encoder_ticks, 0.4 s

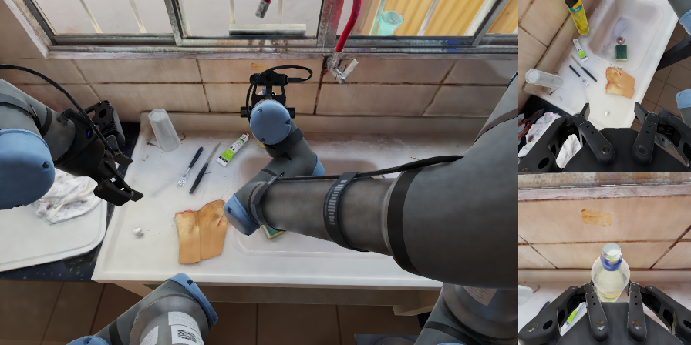R joints -41 -112 -117 -2 55 35, 627 3 260, 76 0 -65, 0 -100 0, 54. L joints -50 -60 -127 -87 70 103, 339 280 340, 16 -30 -94, -89 -46 0, 87. Camera 44 16 846, 53 1 -85, 2 -100 0
1580,769,713,2026,2674,2451,54,1484,1362,602,1057,2849,3215,87

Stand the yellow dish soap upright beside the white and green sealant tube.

1581,747,709,2050,2671,2450,13,1484,1362,602,1057,2849,3215,87
